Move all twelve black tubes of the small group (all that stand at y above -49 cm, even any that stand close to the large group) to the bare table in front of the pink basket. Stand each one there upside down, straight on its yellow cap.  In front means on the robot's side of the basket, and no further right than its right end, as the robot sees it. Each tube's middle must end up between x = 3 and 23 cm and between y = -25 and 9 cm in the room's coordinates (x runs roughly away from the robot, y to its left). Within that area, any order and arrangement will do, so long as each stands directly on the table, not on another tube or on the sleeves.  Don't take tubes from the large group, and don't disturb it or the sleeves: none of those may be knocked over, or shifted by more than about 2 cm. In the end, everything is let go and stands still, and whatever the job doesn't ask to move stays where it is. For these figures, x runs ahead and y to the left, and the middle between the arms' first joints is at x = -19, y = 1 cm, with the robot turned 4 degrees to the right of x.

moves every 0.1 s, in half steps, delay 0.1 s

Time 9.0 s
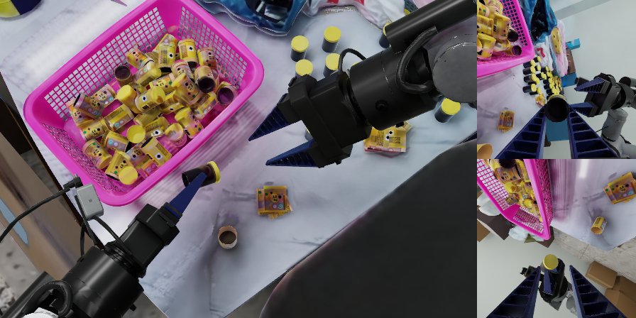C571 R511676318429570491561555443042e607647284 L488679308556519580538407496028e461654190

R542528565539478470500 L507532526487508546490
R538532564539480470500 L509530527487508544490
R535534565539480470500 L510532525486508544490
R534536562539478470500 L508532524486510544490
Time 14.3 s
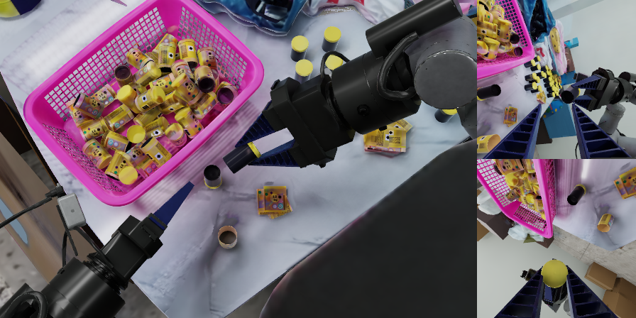C571 R500673310422561489551553432030e600652279 L484673301558505582524403490044e455650184

R456492458473514520490 L507480492511494470500
R468496473479510516490 L510494502507496477500
R485500490489506507490e506500489 L505500504502496488500
R497502497e511496504
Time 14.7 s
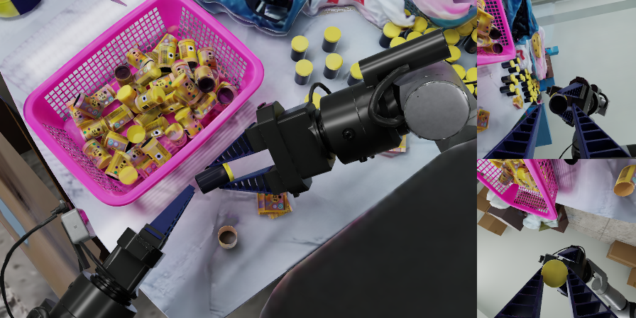C571 R493671304415550487540547421030e597655270 L486670300555491583508401485044e462654184

L496500500
L497498503
L497498503
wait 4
L522498510
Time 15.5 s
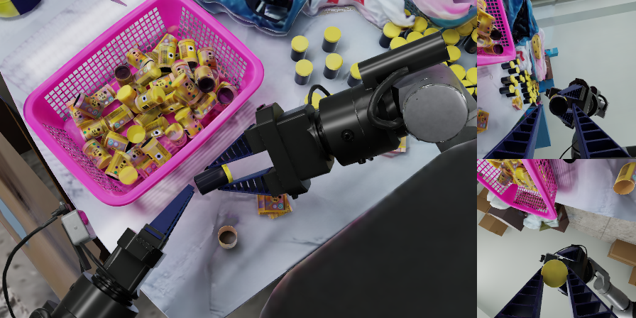C571 R493671304415551487540547421030e598655270 L485670300554491583508401485044e464654184

L544496519
L544494514
Re515494510 L527498508
Re515494510 L512502502500502500474
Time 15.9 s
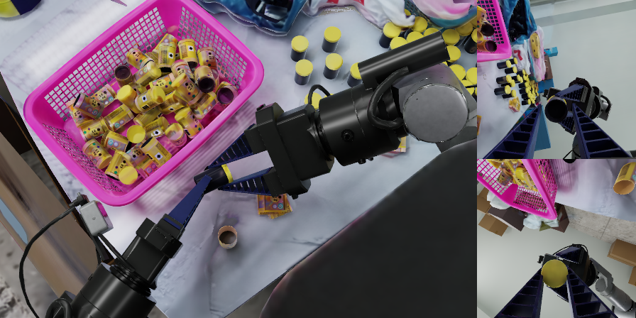C571 R493671304415550487540547421030e598654271 L492669303554491584508402485044e466655185

L506500500500502500474
L502502501500500500485
L502500501500500500491
L503500499500500500491
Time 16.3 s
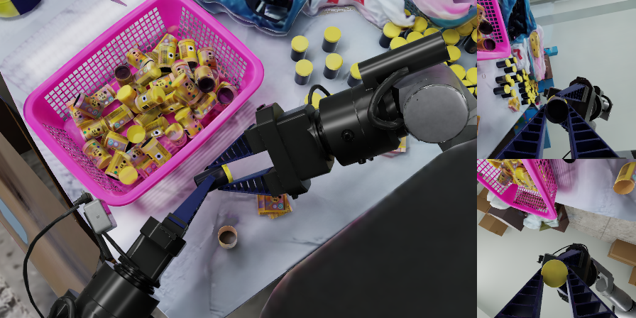C571 R493671304415551487540547421030e599654271 L492669304554491583508402484028e466655185

L501500498500500500491
R500500500500500500514
R500500500500500500513
R500500500500500500510
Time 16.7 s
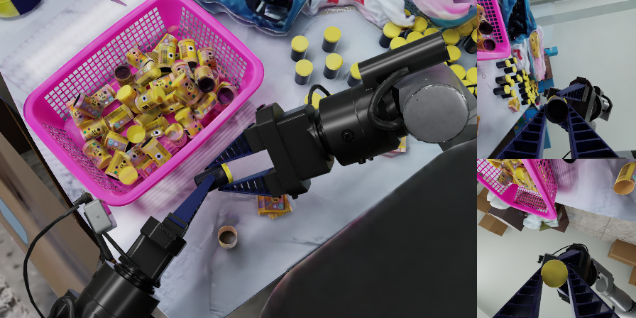C571 R493671304415551487540547421041e600654272 L492669304554491583508402484028e466655185

hold
hold
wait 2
R520500510 L491500496
R540500519 L482500491
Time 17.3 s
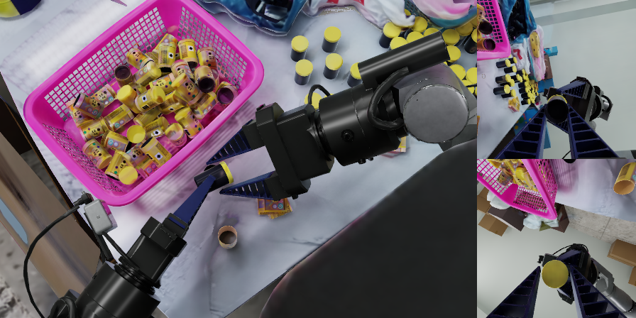C571 R494671304414550486540547421043e601653273 L492669303555491583508402484028e465655185

R553508540510496491500 L482514497496502509490
R558512550518492486500 L490526505492502521490
R555514568530486477500 L501532513487504534490
R555522581537482471500 L513532518486506542490
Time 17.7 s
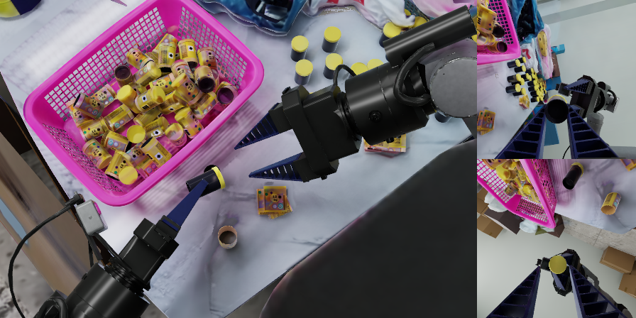C571 R506673313421560488550551430043e606649280 L490675303556505583522403491028e460653185

R546522588539482470500 L516530519487508544490
R541528588537482469500 L519532518485508546490
R538530587538480467500 L519532518485508546490
R535532588538480467500 L520530516487510544490
